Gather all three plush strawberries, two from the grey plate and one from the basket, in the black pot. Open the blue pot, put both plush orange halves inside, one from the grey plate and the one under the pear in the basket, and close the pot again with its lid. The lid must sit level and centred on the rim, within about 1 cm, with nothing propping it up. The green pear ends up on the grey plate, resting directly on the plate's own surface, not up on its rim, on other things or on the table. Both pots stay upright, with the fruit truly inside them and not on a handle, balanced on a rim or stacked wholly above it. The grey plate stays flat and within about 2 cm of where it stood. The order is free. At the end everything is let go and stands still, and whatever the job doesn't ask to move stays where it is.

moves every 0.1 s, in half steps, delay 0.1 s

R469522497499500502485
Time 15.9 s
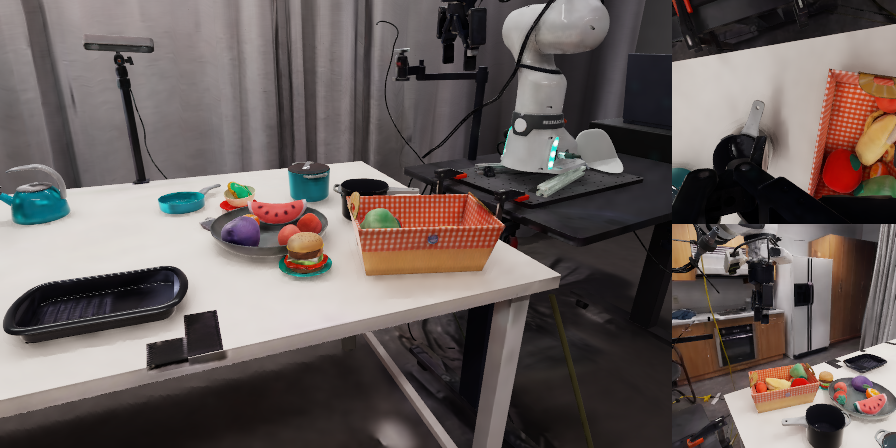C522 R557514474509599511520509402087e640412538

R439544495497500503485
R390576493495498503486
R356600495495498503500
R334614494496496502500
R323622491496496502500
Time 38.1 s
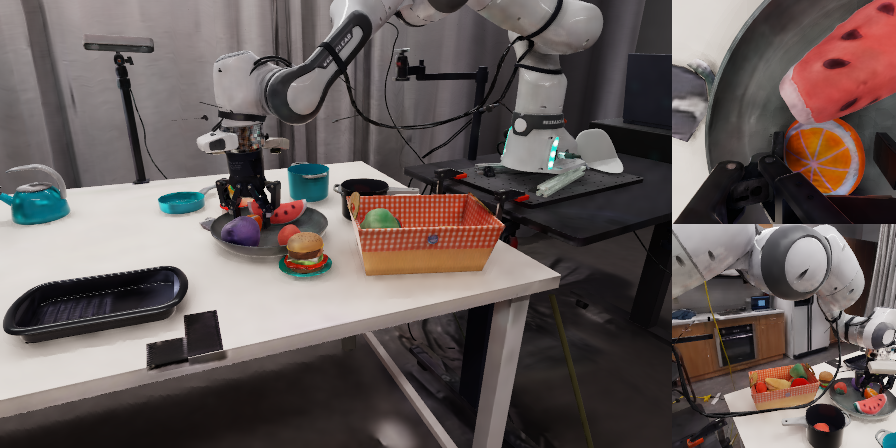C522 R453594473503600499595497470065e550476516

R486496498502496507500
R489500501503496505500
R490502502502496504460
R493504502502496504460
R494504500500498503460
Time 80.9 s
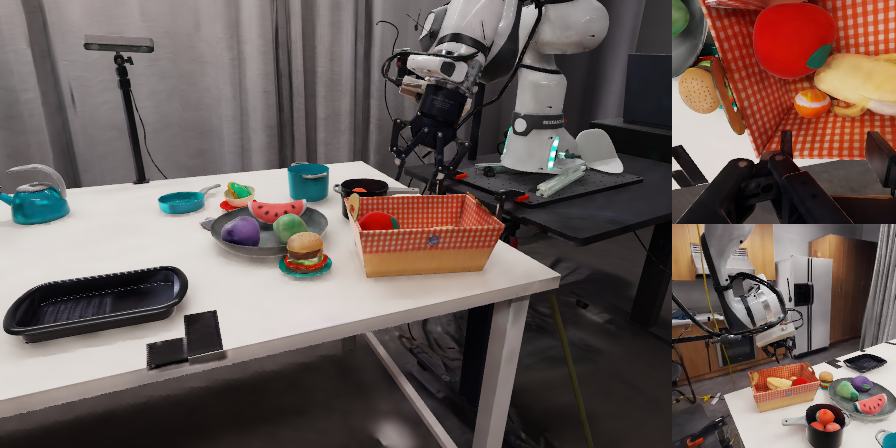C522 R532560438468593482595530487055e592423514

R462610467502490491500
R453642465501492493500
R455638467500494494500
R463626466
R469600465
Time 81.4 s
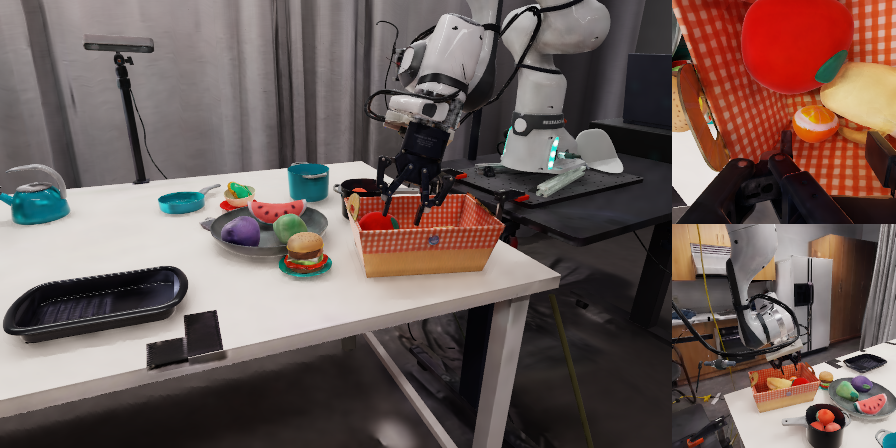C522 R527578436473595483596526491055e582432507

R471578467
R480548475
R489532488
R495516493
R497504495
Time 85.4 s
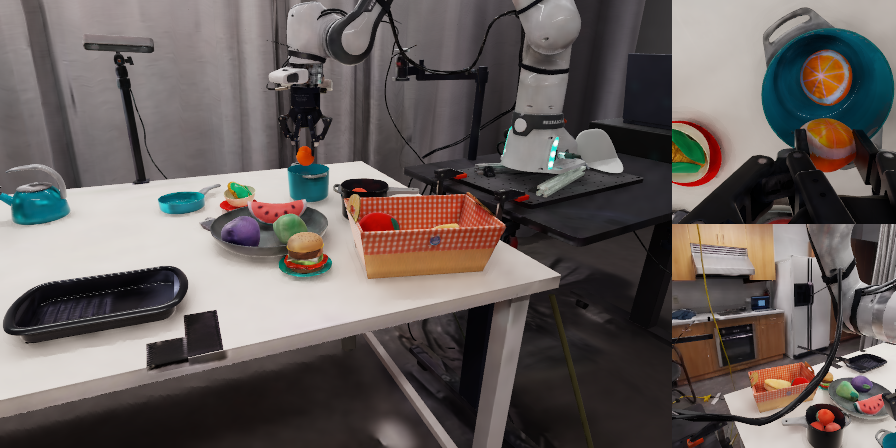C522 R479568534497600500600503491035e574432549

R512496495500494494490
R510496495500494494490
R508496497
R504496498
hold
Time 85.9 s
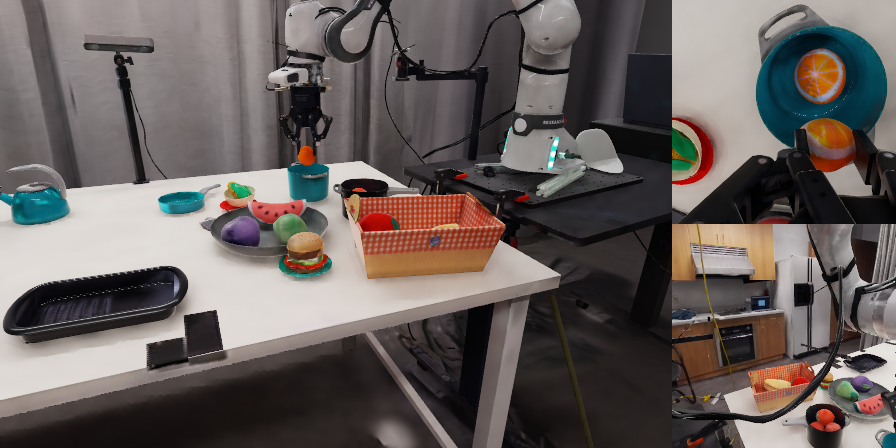C522 R480568534500600500600500494035e574432549

hold
hold
hold
hold
hold
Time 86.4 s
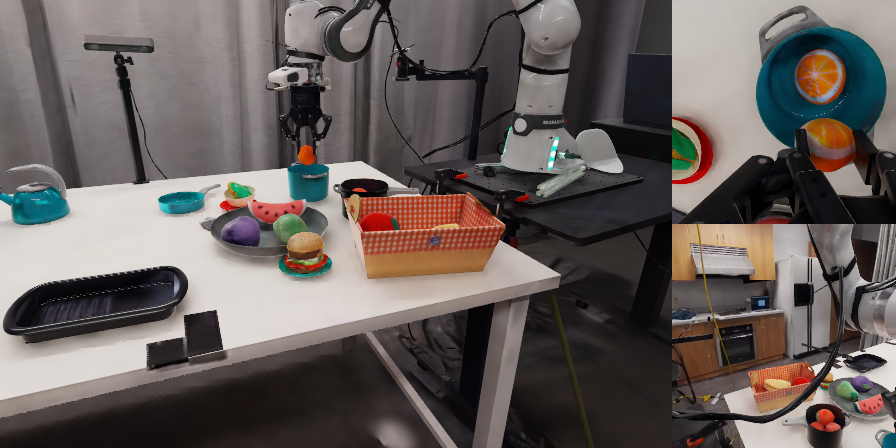C522 R480568534500600500600500494035e573432549

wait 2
R504528501
R508556507
R506582505
R502598507
R495594506
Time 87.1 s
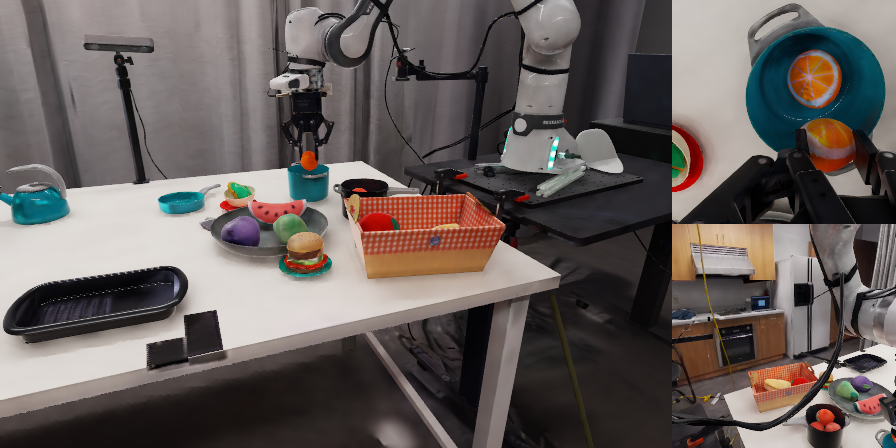C522 R482573534502600499600498494035e572434550

R490584502502500507490
R486556501505500507490
R482534500505502507490
R482518500505502507490
R485516503506502505490
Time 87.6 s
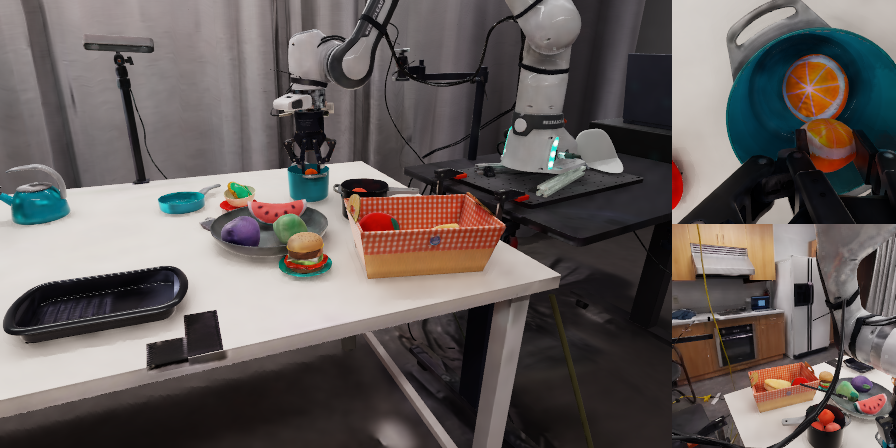C522 R483583534502600497600498494035e567439551

R485516505506502505515
R485516505506502505515
R487480502503502505515
R492440501502500504509
R528402511502490501486
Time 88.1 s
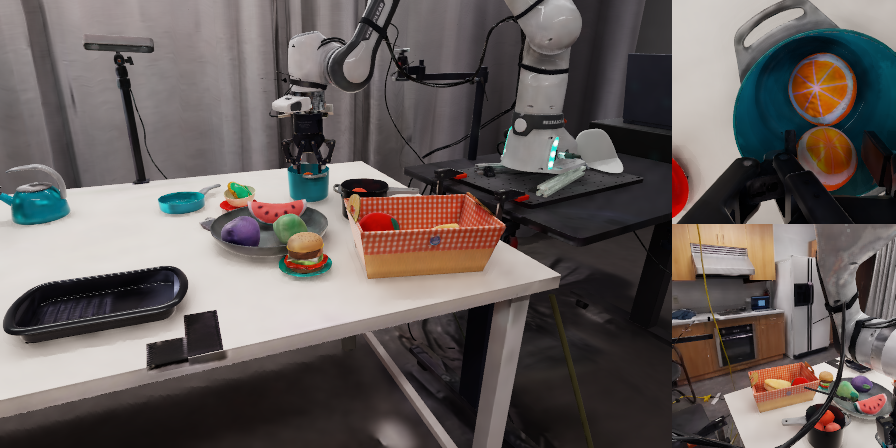C522 R481584534500600499600500494050e567439551

R567374518500480500486
R628412529500462497489
R680460539501450496500
R712508545500444494500
R717534542500442497500
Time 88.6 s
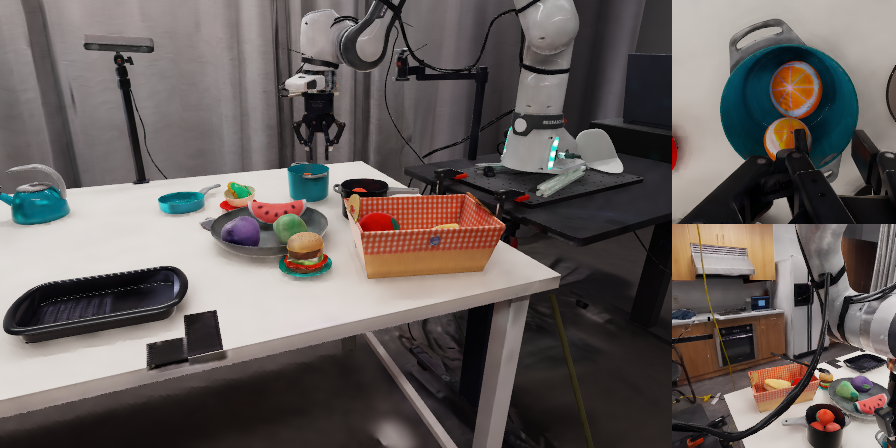C522 R491573538499600500599501512037e577430551

R688532535498450499500
R656520531500456500500
R601500521500470503500
R558486513502482504500
R530480508503490503500
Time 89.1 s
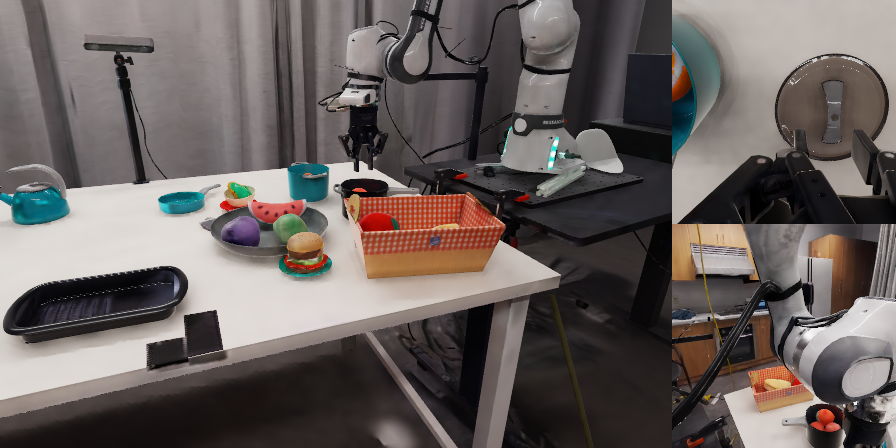C522 R519581544501600498593500536037e585424553

R519478506503492503500
R516480506503494503500
R516482506503494503500
R516484506
R512488505
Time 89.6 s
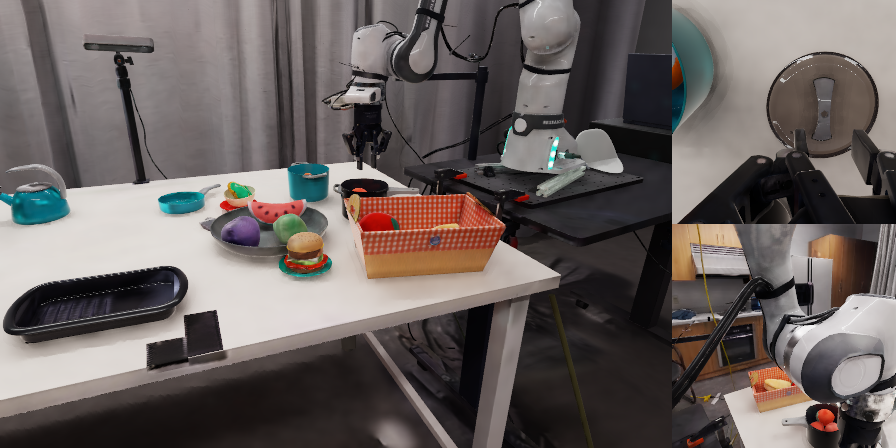C522 R520579544500600499592500539037e587423552

R507494504
hold
hold
R496504499
R496504499
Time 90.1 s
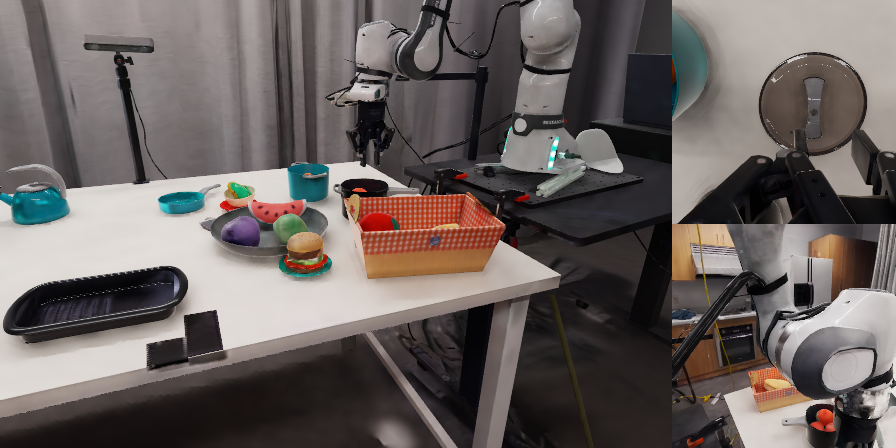C522 R522578544499600500592500540037e590421551

R496504499
R496504499
R496504499
R496504499
R496504499
R496504499
R496504499
R496504499
R496502499
R496502499
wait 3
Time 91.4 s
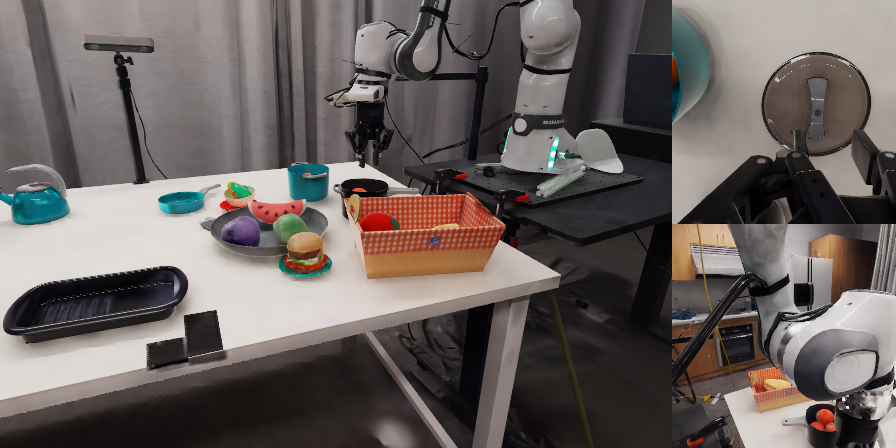C522 R521578544499600500592501540037e588422552

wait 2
R504528501500502500500
R506558502500504500500
R504580501
R504592495
R498586493
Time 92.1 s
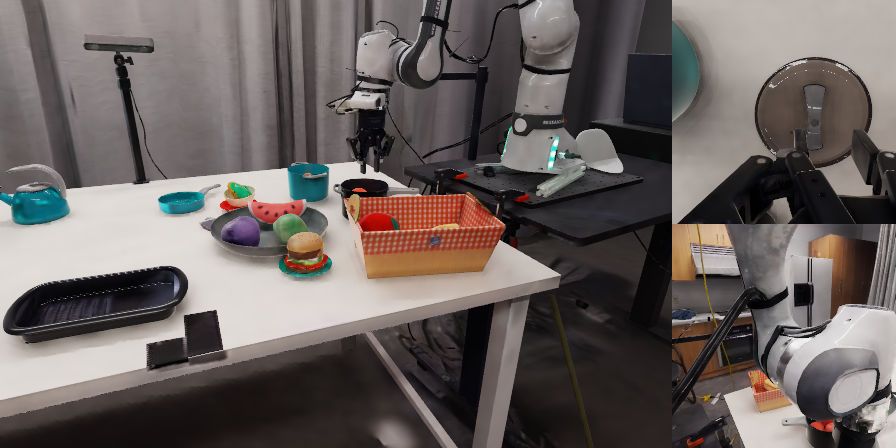C522 R523585545499600500592501540037e584425553

R494576492
R491550495
R490528497
R490510499
R493500502
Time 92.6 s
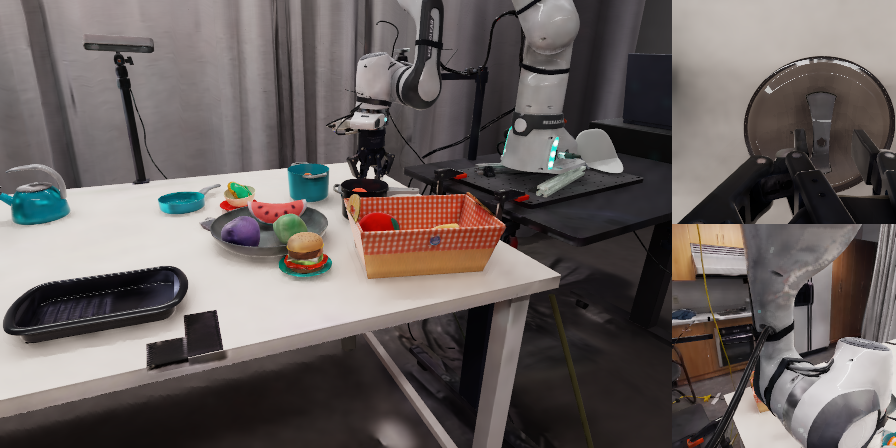C522 R523596544500600498592501539037e574433555

R496498502
hold
R498500499503502500464
R500500497501502498464
R501500498500502500466
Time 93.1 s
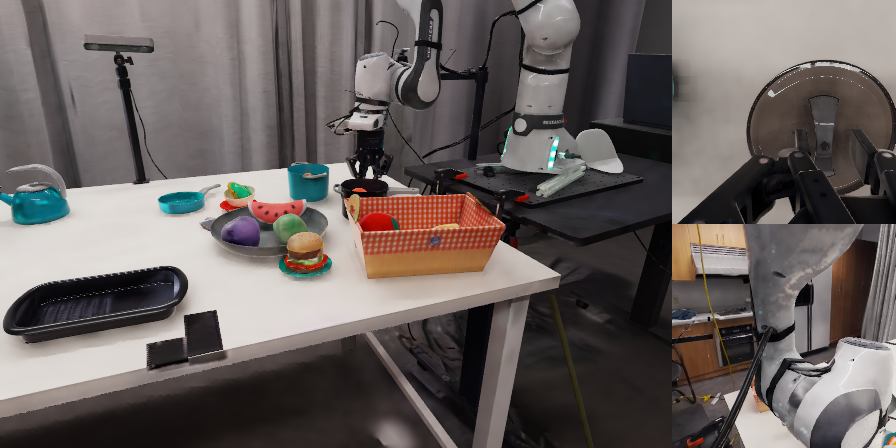C522 R522596545500600499592501538029e574433554

R503502500501500498476
R506502500501500498486
R506502500500500497489
R504468501500500497489
R504434501500500497489
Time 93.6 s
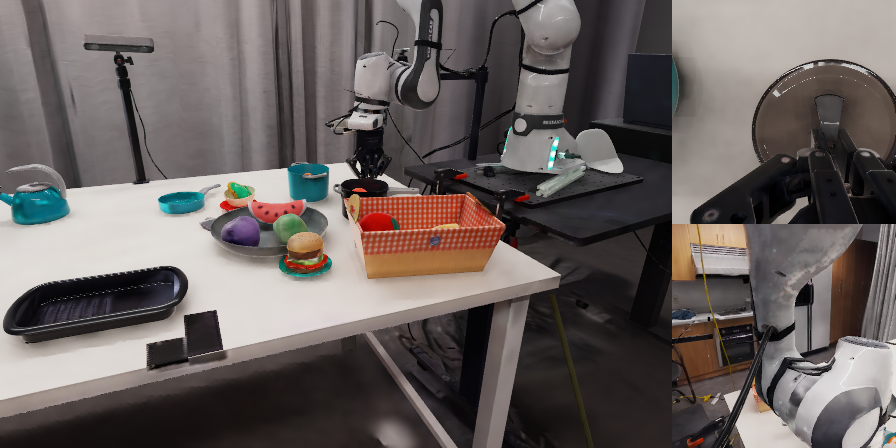C522 R521596544499600500592501538012e575432554

R503380503
R506334508
R487320510
R470326511505498497490
R429384503505496497490
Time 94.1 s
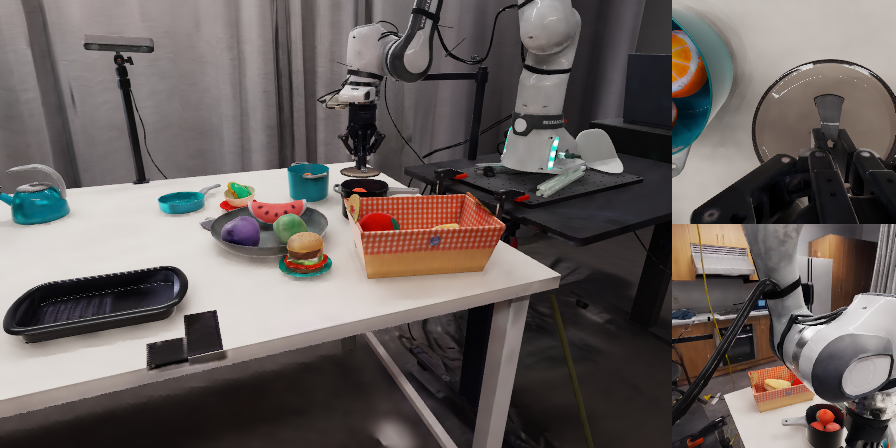C522 R515576543499600498593502537012e586424554

R390440490
R358486481
R339516475495500493490
R352530479495500493490
R372534483495500493490
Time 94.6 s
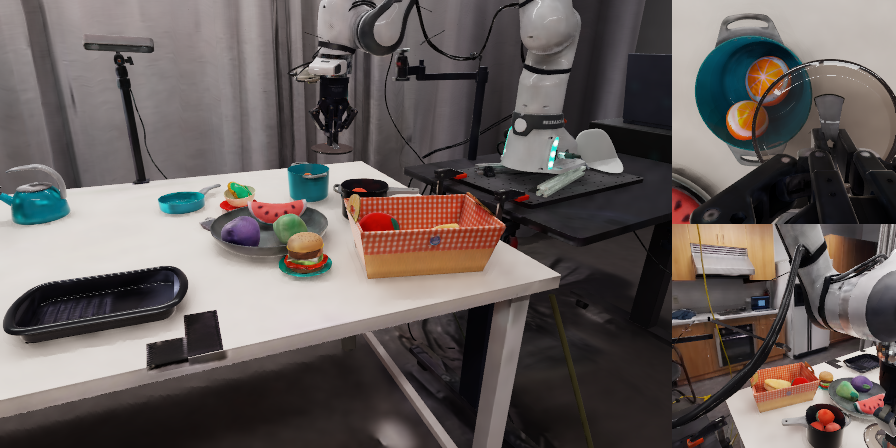C522 R491564541497600501592502538012e585424551

R417528489497500495490
R453516496498502493490
R480506499
R493498502
R499494502
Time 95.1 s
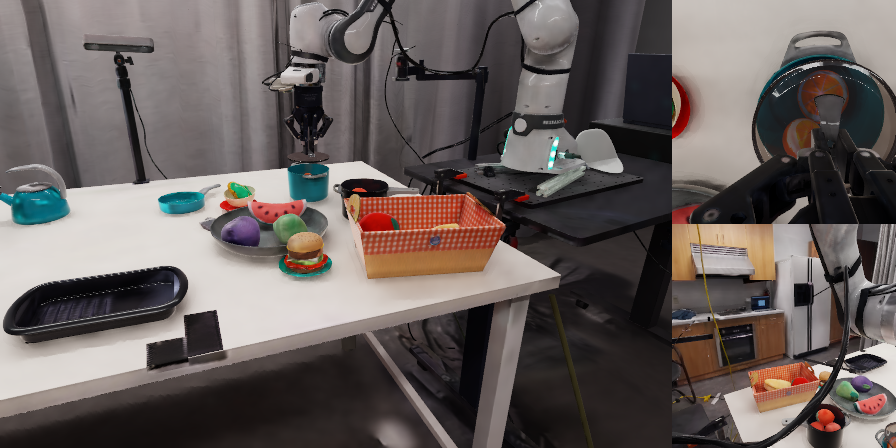C522 R481568539498600499593502538012e575432555

R502494501
R503494500
R501496498
hold
hold
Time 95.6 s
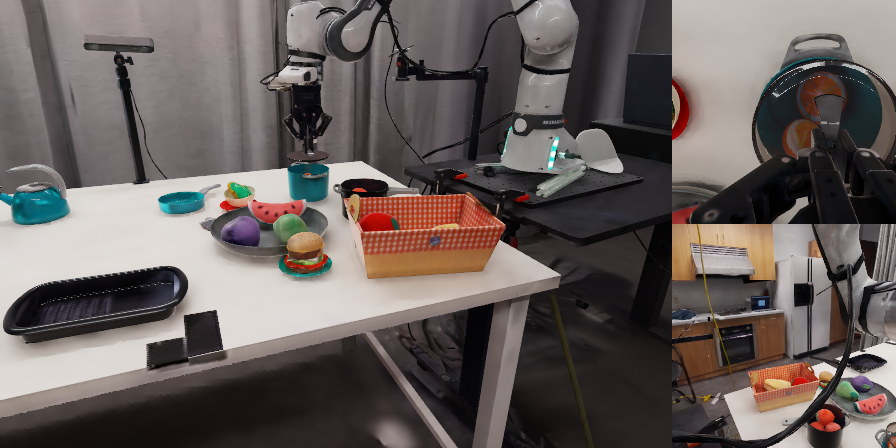C522 R481568540500600500593500538012e575433555

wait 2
R500518497
R501534496
R500542497
R497542497
R490538499
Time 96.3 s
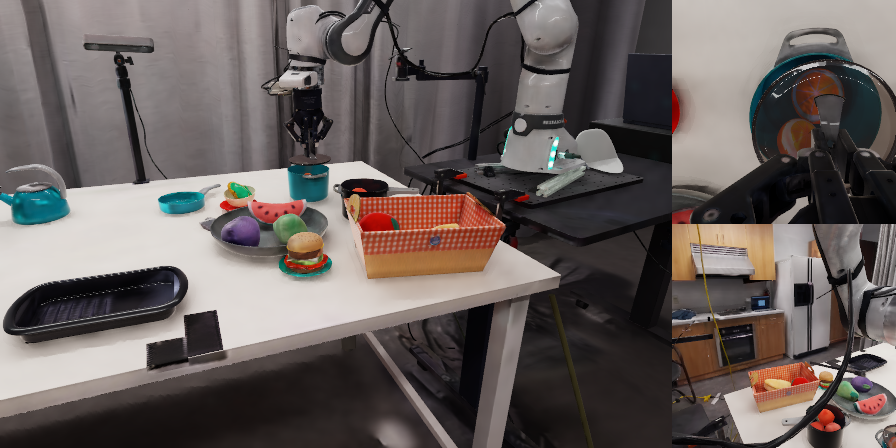C522 R482571539502600500593498538012e573434555

R486534501500498506490
R486524501499498507490
R486516501499498507490
R487508500499500507490
R489508501
